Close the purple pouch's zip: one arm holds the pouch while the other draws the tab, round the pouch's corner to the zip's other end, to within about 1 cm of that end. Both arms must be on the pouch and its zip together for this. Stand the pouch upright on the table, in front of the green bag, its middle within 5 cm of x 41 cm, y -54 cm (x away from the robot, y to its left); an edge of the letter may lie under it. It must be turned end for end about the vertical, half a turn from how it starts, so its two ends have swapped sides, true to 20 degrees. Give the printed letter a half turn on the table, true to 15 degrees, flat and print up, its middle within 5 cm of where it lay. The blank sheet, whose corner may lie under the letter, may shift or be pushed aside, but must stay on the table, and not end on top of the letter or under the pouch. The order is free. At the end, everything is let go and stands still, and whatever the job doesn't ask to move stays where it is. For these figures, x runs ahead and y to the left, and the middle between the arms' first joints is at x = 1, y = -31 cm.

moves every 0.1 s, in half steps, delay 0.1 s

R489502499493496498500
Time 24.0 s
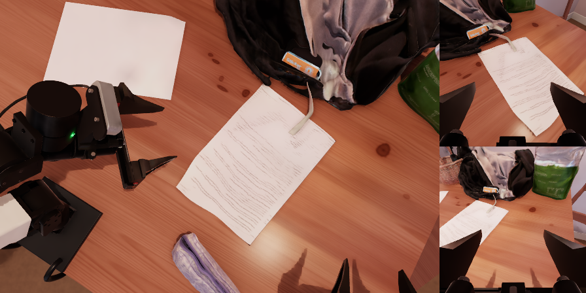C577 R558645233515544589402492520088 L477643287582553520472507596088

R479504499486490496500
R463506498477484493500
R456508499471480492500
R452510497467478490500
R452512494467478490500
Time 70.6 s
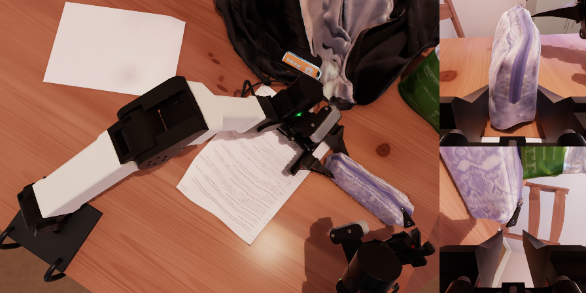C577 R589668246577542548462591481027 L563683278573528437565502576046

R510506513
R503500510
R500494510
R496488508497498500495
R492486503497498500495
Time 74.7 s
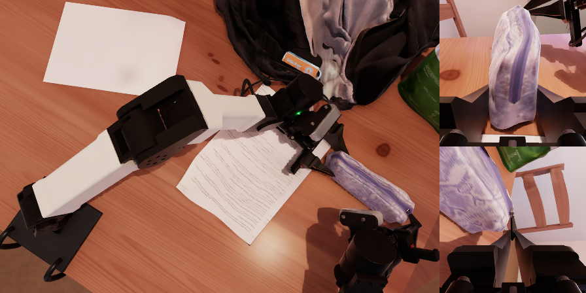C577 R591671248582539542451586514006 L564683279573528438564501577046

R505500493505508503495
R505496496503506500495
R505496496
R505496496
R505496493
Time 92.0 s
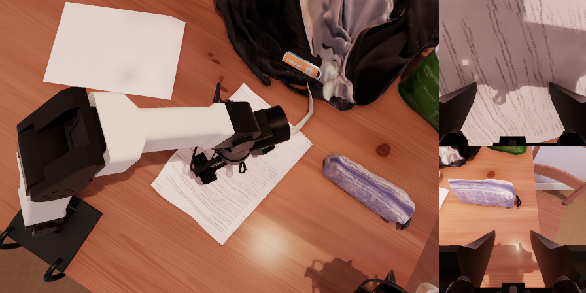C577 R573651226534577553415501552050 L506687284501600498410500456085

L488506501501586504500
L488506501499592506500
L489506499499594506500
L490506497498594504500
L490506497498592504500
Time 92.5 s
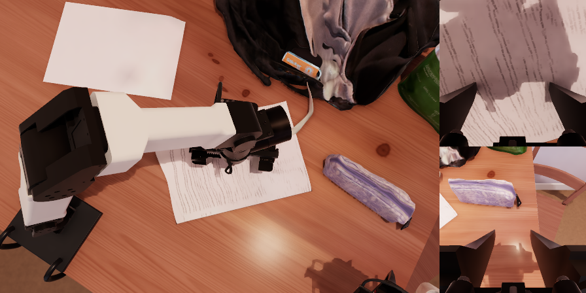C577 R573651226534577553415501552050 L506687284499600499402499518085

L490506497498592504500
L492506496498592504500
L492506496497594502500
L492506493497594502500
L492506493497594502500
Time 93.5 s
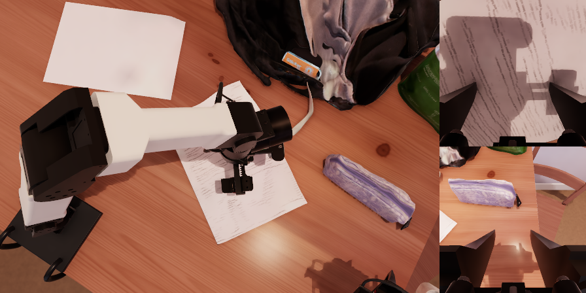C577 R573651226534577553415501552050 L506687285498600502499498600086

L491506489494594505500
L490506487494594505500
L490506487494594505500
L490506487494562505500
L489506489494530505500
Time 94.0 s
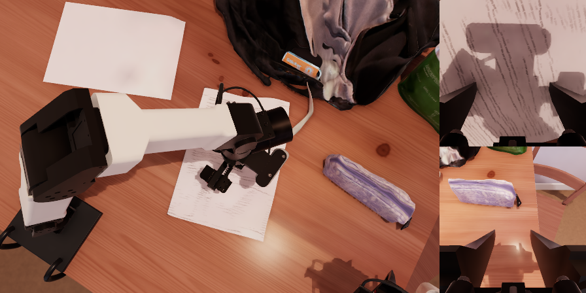C577 R573651226534577553415501552050 L506687285499600503561499579086

L489506489494510505500
L489506489494504505500
L489506489494502505500
L487506487494502505500
L489506489494502505500
L489506489494502505500
L489506489494502505500
L487506487494502505500
L489506489494502505500
L489506489495502504500
L487506487494502505500
L496506488494508505500
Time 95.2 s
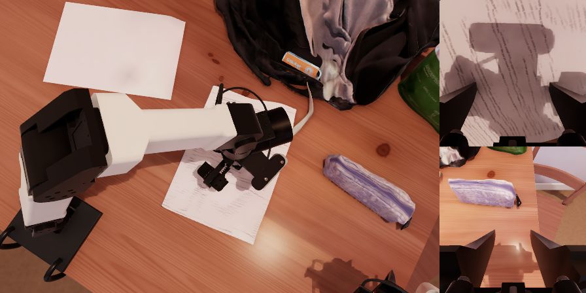C577 R573651226534577553415501552050 L506687285499600503567498574086

L503506488494512505500
L516506488495522504500
L527506486494530502500
L526506485493524498500
L538508483491524492500
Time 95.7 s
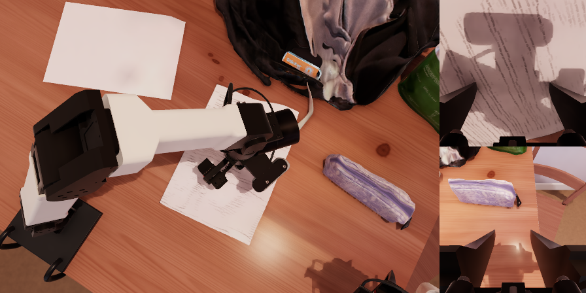C577 R573651226534577553415501552050 L505686286492600505574503567086

L548508480489524489500
L554508478487524487500
L545508477486518486500
L543508474487516487500
L545510473486518486500
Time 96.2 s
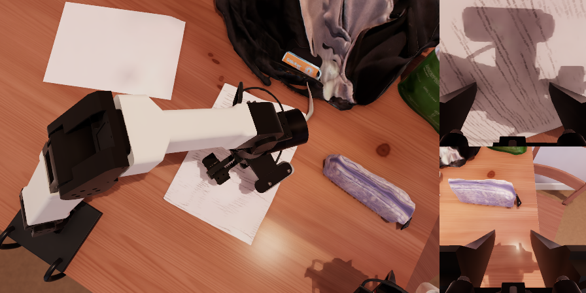C577 R573651226534577553415501552050 L508686287491599506582504558085

L547508473484520487500
L546508471484520487500
L543508471486518488500
L536508469486514488500
L531510468486510488500
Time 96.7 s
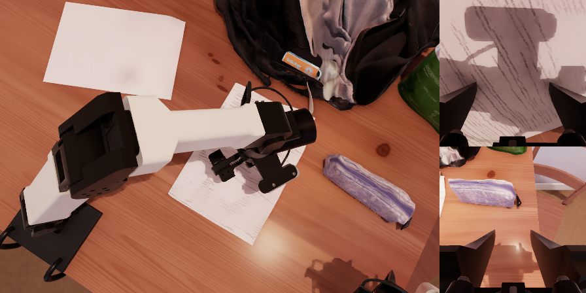C577 R573651226534577553415501552050 L512686287492599507587504550085

L528510468486506488500
L528510468486506488500
L528510468484506490500
L529508469483506488500
L528510468483506488500
L528510468484506487500
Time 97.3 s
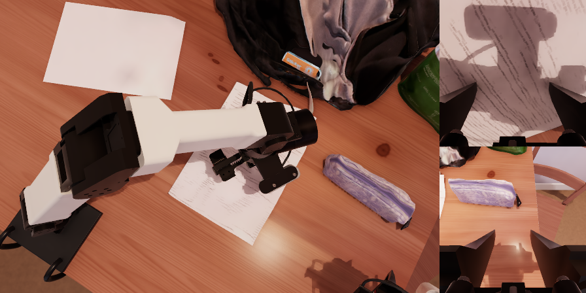C577 R573651226534577553415501552050 L512686287491599507587504549085

L528510468484506487500
L528510468483506488500
L528510468484506490500
L528508468484506490500
L528510468483506488500
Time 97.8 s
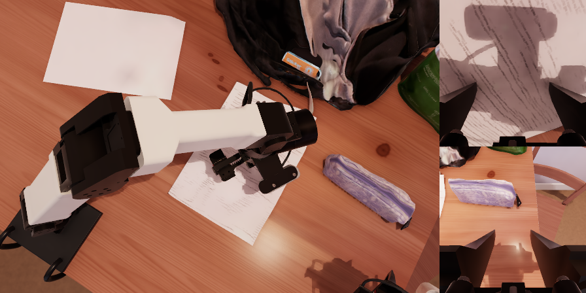C577 R573651226534577553415501552050 L512686287491599507587504549085

L500500500500500500500
hold
hold
L502502496
L502502496
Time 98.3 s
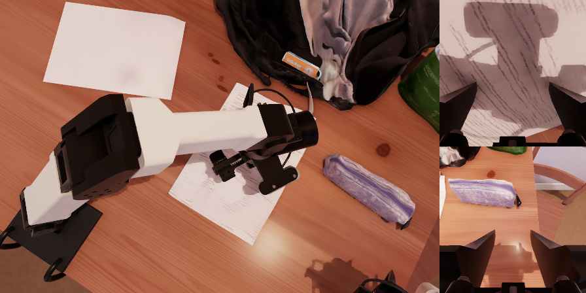C577 R573651226534577553415501552050 L512686287491599509587504549085

L502502496
L502504496487500490500
L502506496478500482500
L502508496482500486500
L502508496491502495500
L500508497497510500500
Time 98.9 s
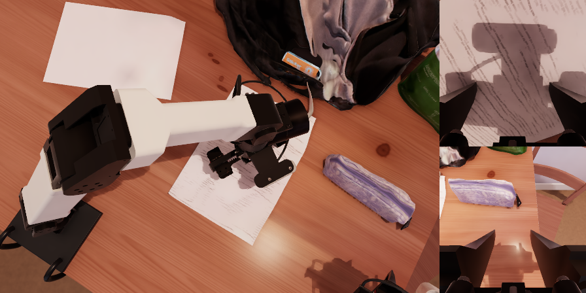C577 R573651226534577553415501552050 L512687287498600500587502549085

L502508496497518500500
L502508496499522498500
L503506495499524498500
L502506493497524500500
L503508490497526500500
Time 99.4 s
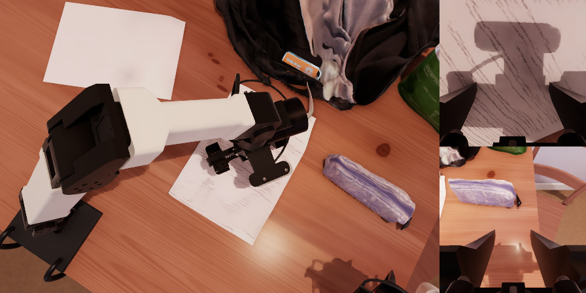C577 R573651226534577553415501552050 L512687289498600501592501539085

L504508489496518498500
L504508486494510499500
L505508483494506499500
L505506483494506499500
L505508483493506498500
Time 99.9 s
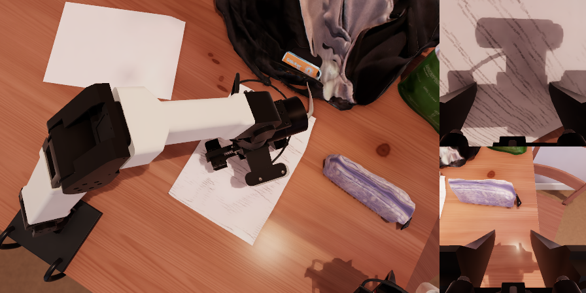C577 R573651226534577553415501552050 L512687289498600502594501533085

L505508483493504498500
L505508483493504498500
L505506483494504499500
L505506483494504499500
L505508483494504499500
L505508483494504499500
L505508483494504499500
L505506483493504498500
L501508489493504498500
L498510491493504495500
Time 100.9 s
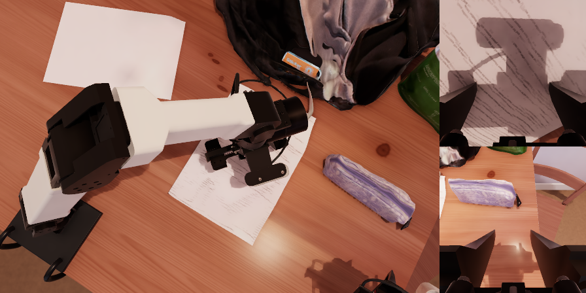C577 R573651226534577553415501552050 L512687289498600502595501532085

L498510491495512497500
L498508491496520498500
L498508491496526501500
L498508491496528501500
L497508492497528502500
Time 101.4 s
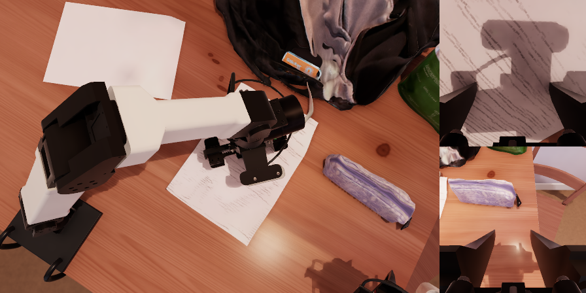C577 R573651226534577553415501552050 L512687289501600500598499522085

L497508492498528501500
L495508494498520501500
L495508494498512504500
L495510494498508504500
L493508495500506503500
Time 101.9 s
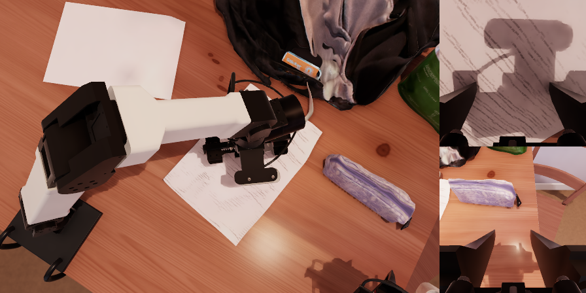C577 R573651226534577553415501552050 L512687289501600500599499512085

L493508495
L493508495
L493508495
L493508495
L493510495
L493508495
L493508495
L493510495
L493508495
L493498495
L493488495
L488470497498502504500
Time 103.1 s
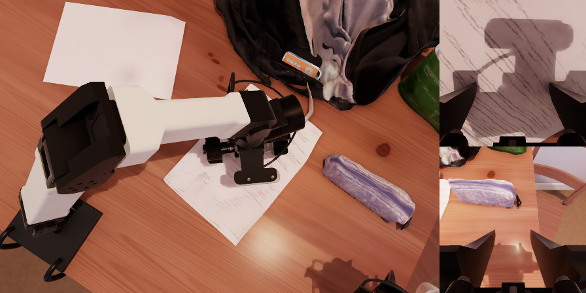C577 R573651226534577553415501552050 L512687289502600500599498512086

L480452498498498504500
L461430503498486501500
L447416506500478497500
L425412511500468500500
L413412510498464501500
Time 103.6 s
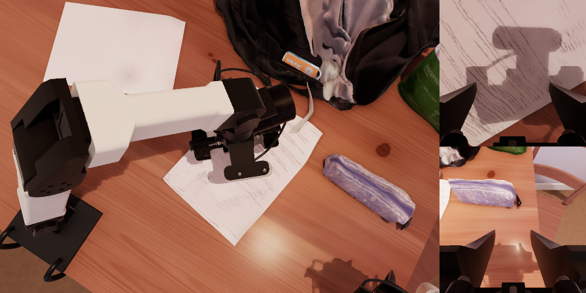C577 R573651226534577553415501552050 L504676290500600500598500521086

L409412511498462501500
L409412511500462500500
L424426507500468500500
L437438504500474500500
L465464497498486501500
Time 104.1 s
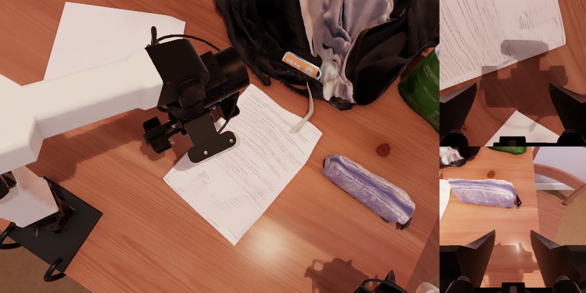C577 R573651226534577553415501552050 L484659294499600500587501549086

L483478495
L495486494
L498486494
L499486496
L499486496
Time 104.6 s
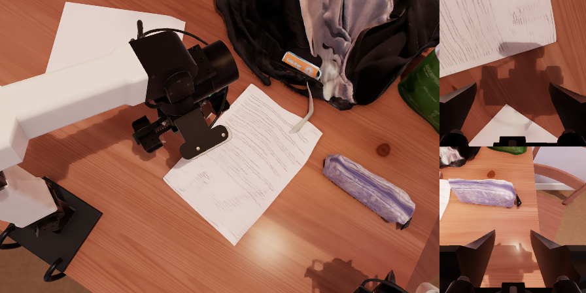C577 R573651226534577553415501552050 L482657294498600499586502551086

L499488496
L500492497
L500496497
hold
hold
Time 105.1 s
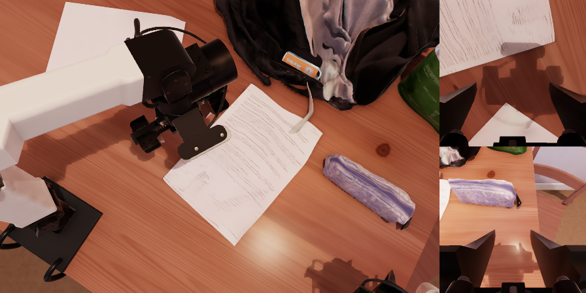C577 R573651226534577553415501552050 L482656294499600500586501551086

hold
hold
hold
hold
hold
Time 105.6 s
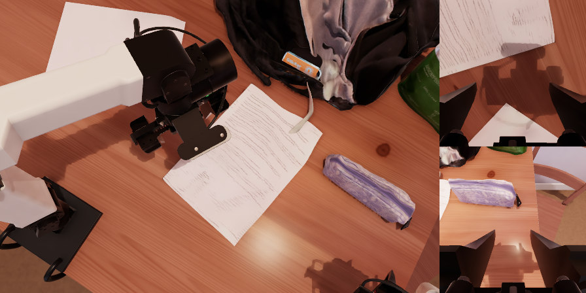C577 R573651226534577553415501552050 L482656293499600499586501551086

hold
hold
hold
hold
hold
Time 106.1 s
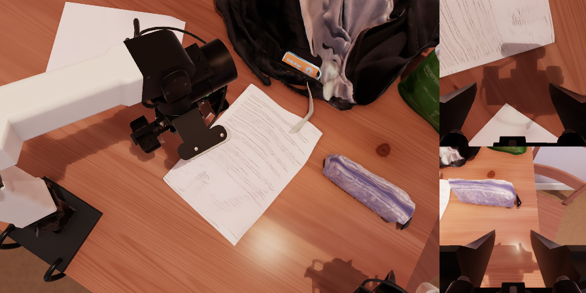C577 R573651226534577553415501552050 L482656293499600499586501551086

done
